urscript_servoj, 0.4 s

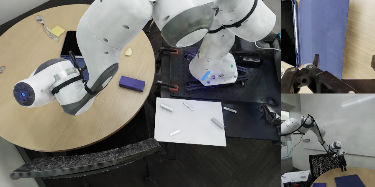R joints 44 46 -24 -98 -16 125 32, 601 136 90, 0 -56 -83, -5 83 -56, 88. Camera 268 542 848, 3 -45 -89, -100 -7 0
servoj([0.7674, 0.8088, -0.4216, -1.7018, -0.2781, 2.1888, 0.5540])
rq_move(0)

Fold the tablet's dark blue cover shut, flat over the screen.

servoj([0.7750, 0.8205, -0.4383, -1.6846, -0.2981, 2.1886, 0.5750])
